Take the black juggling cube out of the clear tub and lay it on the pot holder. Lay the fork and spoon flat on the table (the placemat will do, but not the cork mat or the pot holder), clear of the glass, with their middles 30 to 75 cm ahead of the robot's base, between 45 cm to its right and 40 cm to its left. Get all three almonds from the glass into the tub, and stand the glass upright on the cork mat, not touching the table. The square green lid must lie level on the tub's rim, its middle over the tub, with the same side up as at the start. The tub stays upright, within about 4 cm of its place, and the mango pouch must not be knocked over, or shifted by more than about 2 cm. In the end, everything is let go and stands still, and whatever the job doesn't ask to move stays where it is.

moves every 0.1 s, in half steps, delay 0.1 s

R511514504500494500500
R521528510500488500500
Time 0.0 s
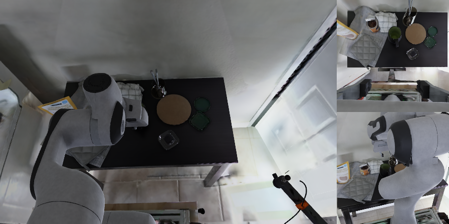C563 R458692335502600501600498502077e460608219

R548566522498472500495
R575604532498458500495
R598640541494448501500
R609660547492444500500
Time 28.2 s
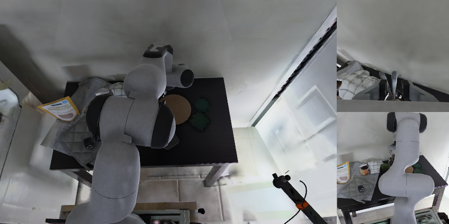C563 R487735430458567562590520539024e476632314

R486512555495512497500
R487526552495510497500
R491538549495508497500
R496542544495506497500
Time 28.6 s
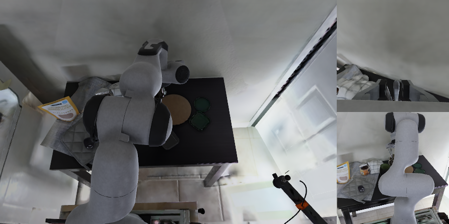C563 R484733434461567563591519537024e475633315

R499542541496506499500
R501536539496506499500
R502530534496506499500
R501524533496506499500
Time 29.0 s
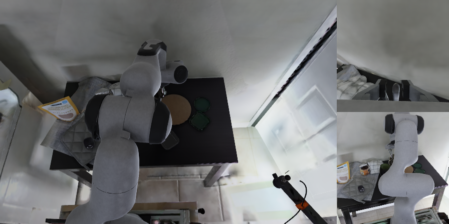C563 R483736436461567563591519536024e474635317

R500520529496506499500
R501520524496504499500
R501524522495504497500
R502528518495504497500
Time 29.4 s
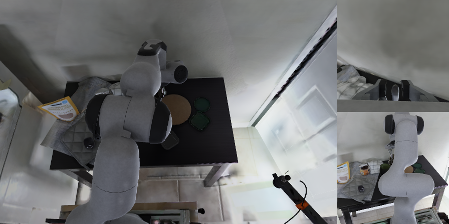C563 R483737437461567563591519536024e474636317

R502532516495504497500
R503536512495504497500
R502542510495504497500
R502544508495504497500
R503548505495504497500
R505548505495504497500
R505548503495504497500
R507548505495504497500
R507548505495504497500
R507548505495504497500
R507548505495504497500
R507548505495504497495
R507548505495504497495
R507548505495504497495
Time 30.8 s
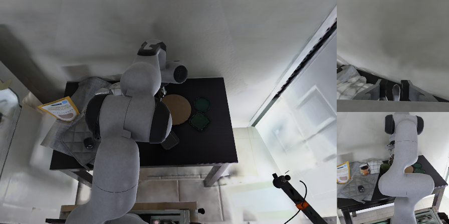C563 R483737437461567563591519536018e474637318

R509548502495504497495
R507546503495504497495
R504530507498502498495
R501510514502502498495
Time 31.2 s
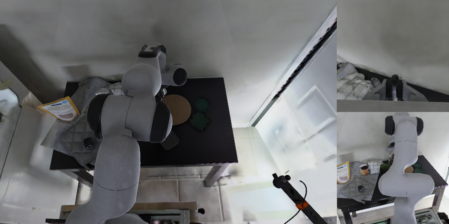C563 R483743435462569561592520534006e475638319

R500492518504502499495
R500486516
R496488509
R495494503
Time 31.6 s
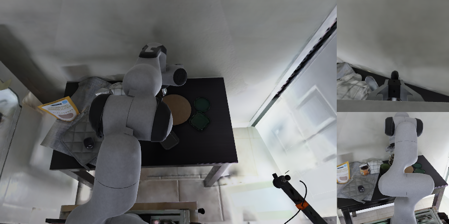C563 R484744437463569562592519534000e475640320

R495500497
R497502497
R501502496
R501502496
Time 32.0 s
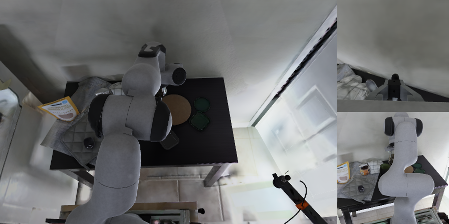C563 R483743438463569563592519534000e474640320

R501502496
R501502496
R501502496
R501502496
R501500496
R501500496
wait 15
R500496498
R501494496
R503490493
R504488491
R506486488
R505484487
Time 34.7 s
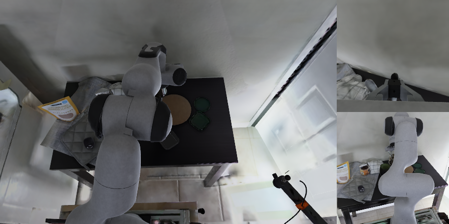C563 R484743437463569563592519533000e475639319

R507484484500498500506
R505482485500498500506
R506480482500498502514
R506480480498498502514
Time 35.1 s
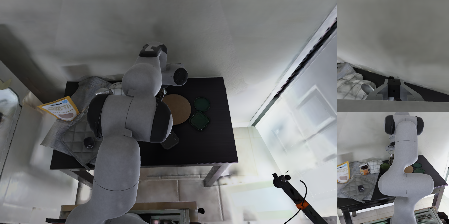C563 R486741435464569563593518533003e475637318

R506480480498498502515
R506482480498498502507
R503486485500498502508
R499490488
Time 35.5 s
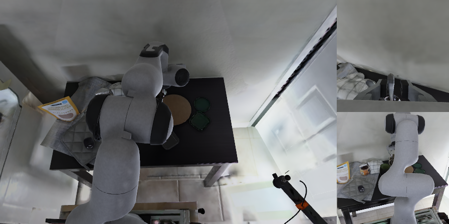C563 R487738433464569563593518533021e475635316

R498494492
R497496497
R496496499
R496496499
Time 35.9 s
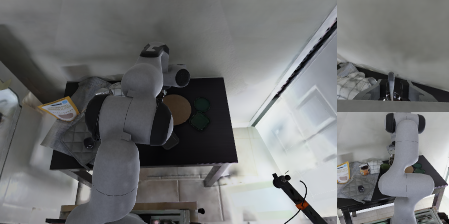C563 R487738432464569563593518533022e475634315

R498496498
hold
hold
hold
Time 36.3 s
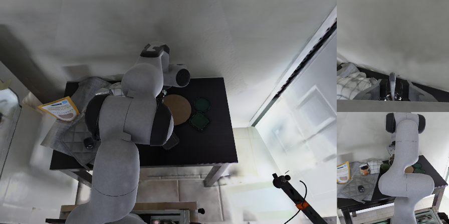C563 R487737432463568563592519534022e475633315

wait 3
R498504502
R495506505498498500500
R492510510
R487516515498494500500
R486522522
R487528525
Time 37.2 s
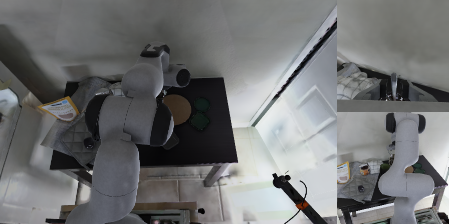C563 R486737432461568562591520535022e475633315

R489532531
R490538535
R490538537
R492538539
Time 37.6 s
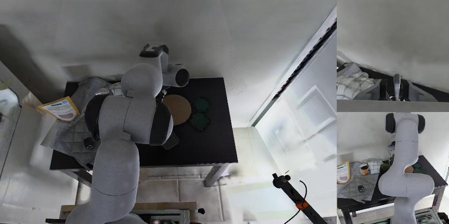C563 R484738432460568562591521536022e475634316

R496534536
R499530533
R500526529
R502524526
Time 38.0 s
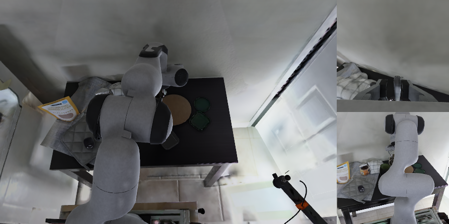C563 R483740434460568562591521537022e475636317

R501522524
R501522524
R501522522
R501516520
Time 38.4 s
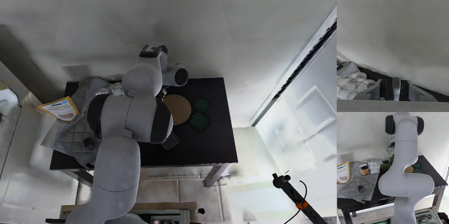C563 R483741435460568561590520538022e475638318

R501508514
R500498508
R500492502
R501490496
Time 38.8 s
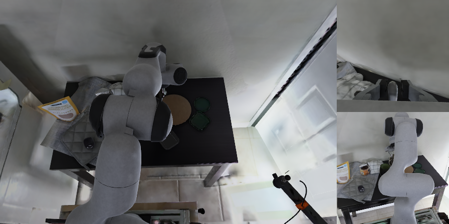C563 R483744438461569561591519537022e475641320

R503492493
R500494492
R500494492
R500494492
R500494492
R500494492
R500494492
R500496492
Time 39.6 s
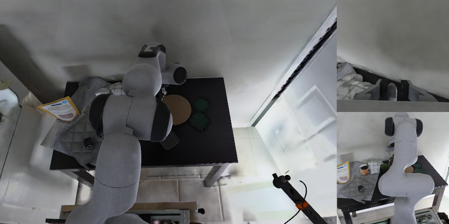C563 R483743438461569561591519536022e475641320

R500498492
R499498494
hold
hold
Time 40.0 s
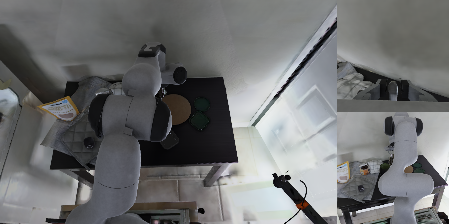C563 R483743437461569561591519536022e475640320

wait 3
R500502502
R499504504
R499504504500500500495
R499504504500500500495
R499504504500500500495
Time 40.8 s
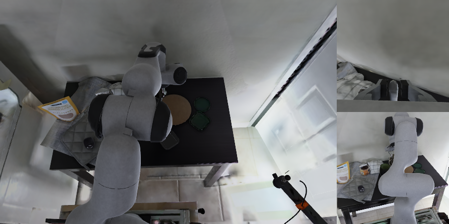C563 R483743437461569561591519536017e475639319

R499504504500500500495
R498504502500500500495
R499504504500500500495
R499504504500500500495
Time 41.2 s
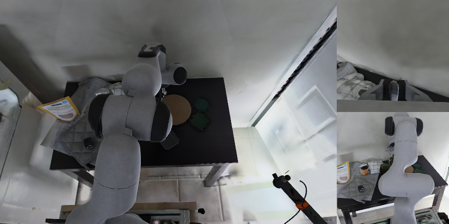C563 R483743437461569561591519536013e475639319

R499504504500500500495
R499504504500500500508
R499504504
R499504504
